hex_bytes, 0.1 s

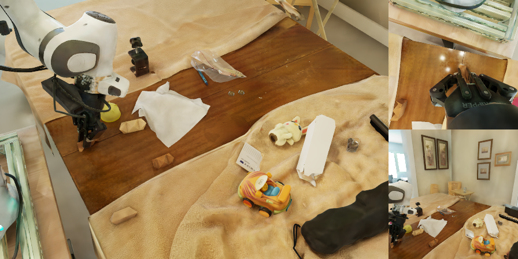R -294 757 684, -26 94 -24, -69 -1 72, 21. Camera 777, 0 72 69, 100 0 0

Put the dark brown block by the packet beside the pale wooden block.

800800800800800800FFD
